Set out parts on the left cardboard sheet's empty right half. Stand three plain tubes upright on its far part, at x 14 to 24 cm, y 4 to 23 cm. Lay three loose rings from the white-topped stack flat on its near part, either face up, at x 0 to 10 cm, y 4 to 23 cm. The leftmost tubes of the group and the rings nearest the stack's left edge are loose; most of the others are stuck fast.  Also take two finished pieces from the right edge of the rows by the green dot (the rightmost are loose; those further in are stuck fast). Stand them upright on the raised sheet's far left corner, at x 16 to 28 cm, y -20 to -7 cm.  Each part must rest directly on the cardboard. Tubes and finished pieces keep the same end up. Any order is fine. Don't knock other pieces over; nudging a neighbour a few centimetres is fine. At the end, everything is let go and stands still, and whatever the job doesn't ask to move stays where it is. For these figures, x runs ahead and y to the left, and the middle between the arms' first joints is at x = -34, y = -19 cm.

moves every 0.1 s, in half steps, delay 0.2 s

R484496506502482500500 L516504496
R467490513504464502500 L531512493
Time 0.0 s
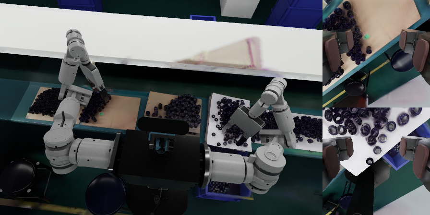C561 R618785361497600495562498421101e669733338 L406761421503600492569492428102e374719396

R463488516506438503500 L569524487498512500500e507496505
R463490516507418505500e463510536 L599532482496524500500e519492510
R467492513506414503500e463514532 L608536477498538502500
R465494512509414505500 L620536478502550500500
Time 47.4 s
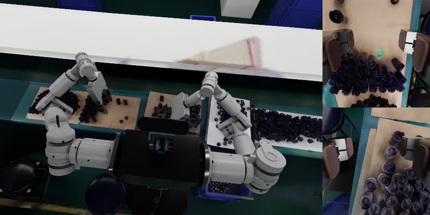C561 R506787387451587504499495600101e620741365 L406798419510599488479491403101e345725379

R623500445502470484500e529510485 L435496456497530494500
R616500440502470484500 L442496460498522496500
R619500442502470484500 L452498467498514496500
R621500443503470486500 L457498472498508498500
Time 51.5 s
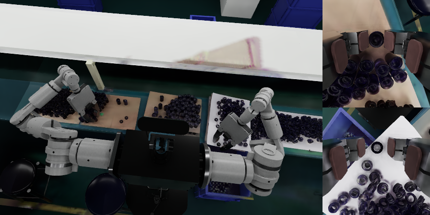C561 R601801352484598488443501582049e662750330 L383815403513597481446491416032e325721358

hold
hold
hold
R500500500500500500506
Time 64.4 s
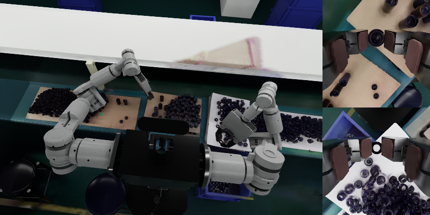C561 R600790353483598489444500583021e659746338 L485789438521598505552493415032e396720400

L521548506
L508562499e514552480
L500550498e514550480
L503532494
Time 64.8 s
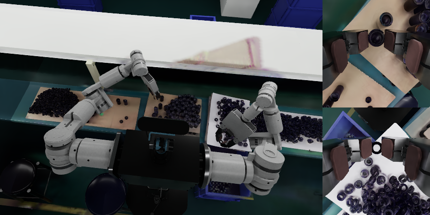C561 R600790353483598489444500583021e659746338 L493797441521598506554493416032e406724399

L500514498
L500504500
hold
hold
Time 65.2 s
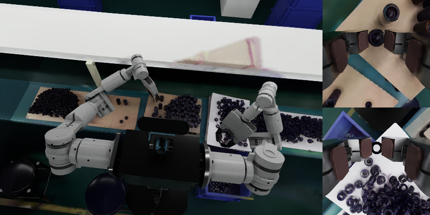C561 R600790353483598489444500583021e659746338 L493801441522598505554492416032e407729397

L500504500500500500522
L500506500500500500522
L500484500500500500506
L500462500
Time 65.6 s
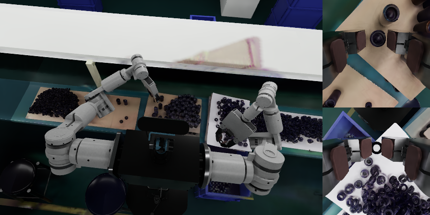C561 R600790353483598489444500583021e659746338 L494801441522597505554492417050e407729397

L498434484500502502500e517478506
L497414466e523470508
L492430422499506512540
L484458385496508522540
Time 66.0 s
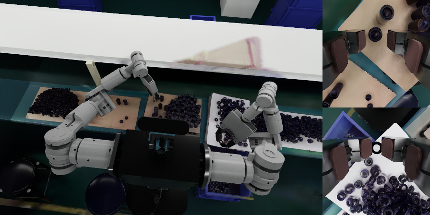C561 R600790353483598489444500583021e659746338 L492790437520598504554492416052e411725397

L488476381496510522524
L487486389496510522511
L489492409497508514500
L492494426499506508500
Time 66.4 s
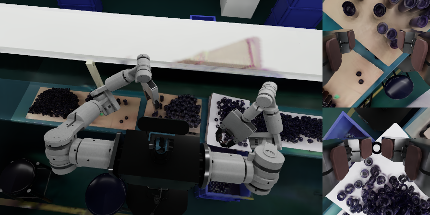C561 R600790353483598489444500583021e659746338 L489784416506600501551498414099e418722397

L493498452
L499498472
L499500488
hold
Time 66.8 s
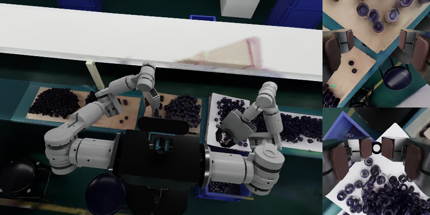C561 R600790353483598489444500583021e659746338 L487783402500600500548500412101e424723396

hold
hold
L502510498500498498460
L504520498500498498460
L504534498
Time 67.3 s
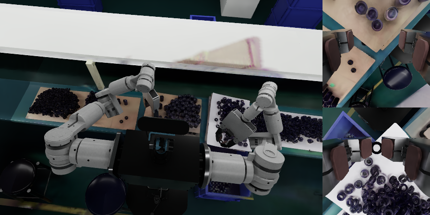C561 R600790353483598489444500583021e659746338 L487783402500600500548500412079e423724395

L504542500
L500550500
L498552498
L502548500
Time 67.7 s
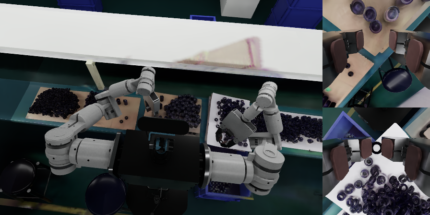C561 R600790353483598489444500583021e659746338 L488790401501600500549499413061e422728394

L506544503e504534481
L506534503e510532481
L510524499
L504514502500500500471
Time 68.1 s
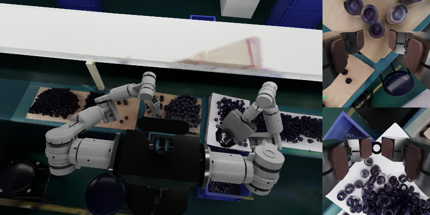C561 R600790353483598489444500583021e659746338 L489800402501600500549500413061e420734392

L500508500500500500472
L498504498
Le511514489
Le513516487
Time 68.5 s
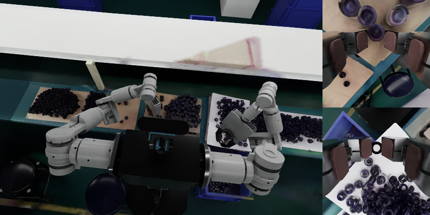C561 R600790353483598489444500583021e659746338 L490802402501600500549499413030e421736390

L504502498
hold
hold
L498490500
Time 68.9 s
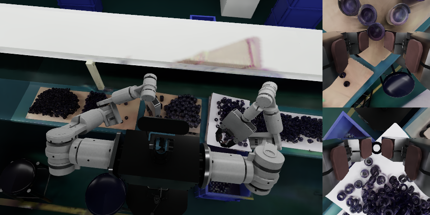C561 R600790353483598489444500583021e659746338 L490803402501600500549500413032e422738389

L496482498
L496462496
L496444496
L498442500
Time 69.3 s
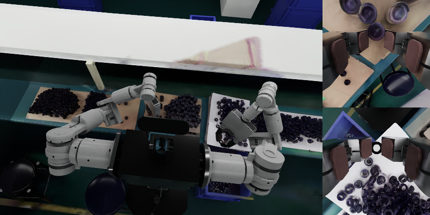C561 R600790353483598489444500583021e659746338 L488799401500600500549499413032e423736390

L498448500
L500470500
L502492500
hold
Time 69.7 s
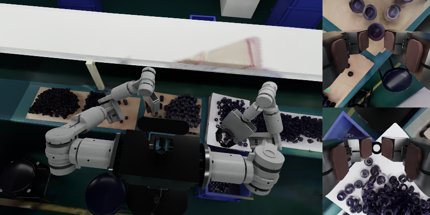C561 R600790353483598489444500583021e659746339 L488789401501600500549500413032e426732391

hold
R481498508 L487500513
R461494514 L473500527
R422490526 L439506554500512500500
R387486540500502502500 L413510577500522500500
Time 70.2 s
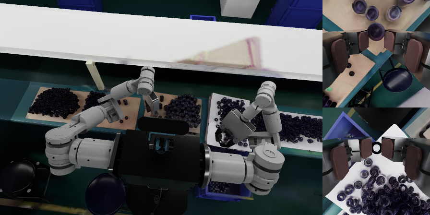C561 R597789353483598488444500583021e655745343 L485789404501600500549499413032e421731393

R370488545501508506500 L399524591500528502500
R366492544501512506500 L397536591500536502500
R366494542499516508500 L395542591500538502500
R364496544499520510500e409510533 L395542591500534500500
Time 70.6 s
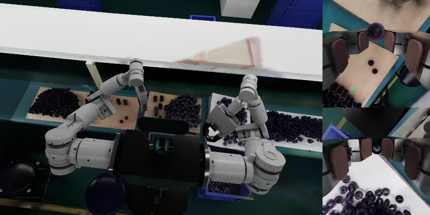C561 R572787363480597490450499587021e639744355 L467793421500600500526500403032e405730396

R366498544497524512500e414516521 L411556575500522500500
R361498540497526514500 L428570562500512502500
R366498542497528514500 L459574530
R366498542498528516500 L483572508
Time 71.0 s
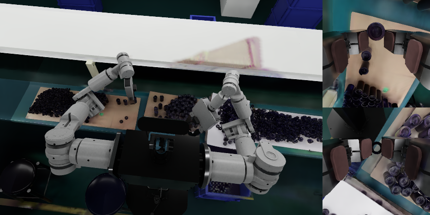C561 R543786373469595494467496594021e622746361 L449804438501600500506500400032e390730395

R366500542498530516500 L496552498
R369500539497530514500 L498530496
R365498540497530514500 L498514498
R365498540497530514500 L500506500e505514493
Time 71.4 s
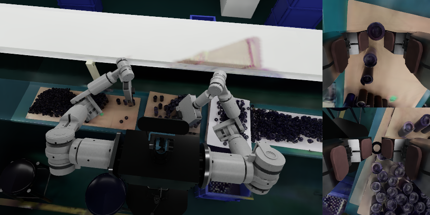C561 R515786383457590501491495599021e609748362 L447815439500600500507500400032e387735393

R365500538497528514500 Le507514493
R365500538497526514500e448490503
R367510536497522512500e452484505
R371524537499518508500
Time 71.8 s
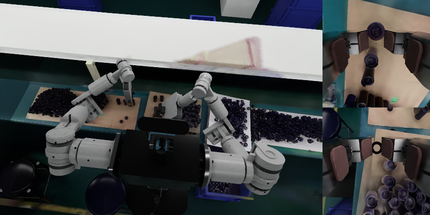C561 R485786392448585510514497599021e595749360 L447816439500600500506500400032e387736392

R378554525499514506500
R387578514499512506500e458506484
R408592507498506502500e475502489
R430600505
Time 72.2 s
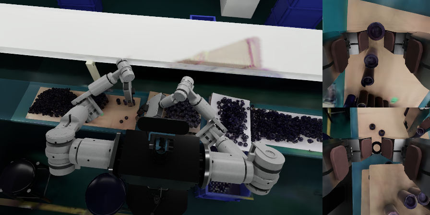C561 R459795398444582515526499597021e584749358 L447816439500600500506500400032e387736392

R450586503
R464570498e494500497
R480548500e507492509
R494532503
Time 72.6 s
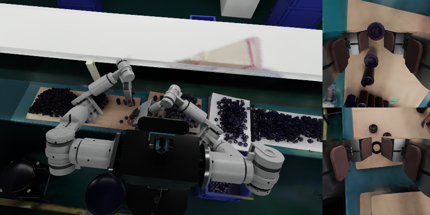C561 R447813399445582515526500597021e580750356 L447816439500600500506500400032e387736392

R498514502
hold
hold
hold
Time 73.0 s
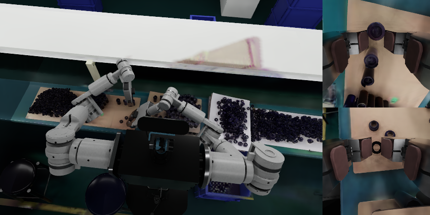C561 R446817400445582515526499597021e580749357 L447816439500600500506500400032e387736392

R500504500500502500533 L500502500500500500522
R500506500500502500533 L500504500500500500522
R504488500500500500510 L500488500500500500506
R508468499e519476526 L500472500
